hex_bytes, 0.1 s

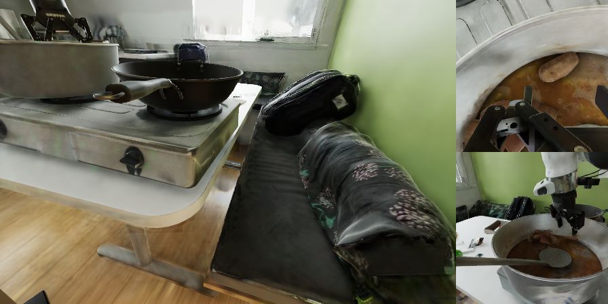R -453 50 608, 27 95 -18, -69 6 -72, 72. Camera 287, 2 50 87, 100 -5 0

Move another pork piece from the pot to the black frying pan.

7F680F8258088117AE180
